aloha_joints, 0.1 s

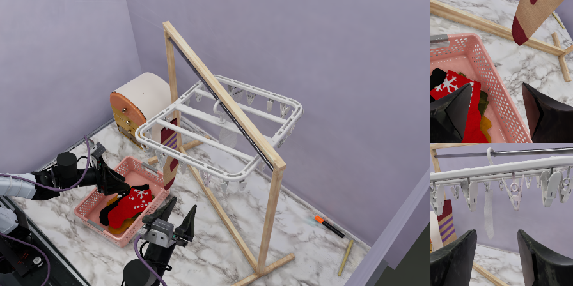R joints 20 44 51 18 2 -1, 286 -200 470, 86 29 42, 32 -95 0, 49. L joints -20 65 28 27 7 -28, 338 145 185, 88 -44 -20, -31 -82 48, 63. Camera -86 -638 1371, 48 43 -76, 67 -74 0
[-0.355, 1.143, 0.482, 0.471, 0.116, -0.493, 0.71, 0.352, 0.767, 0.887, 0.322, 0.031, -0.015, 0.56]

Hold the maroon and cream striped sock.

[-0.472, 1.197, 0.453, 0.754, -0.082, -0.295, 0.72, 0.356, 0.764, 0.880, 0.337, 0.035, -0.018, 0.56]
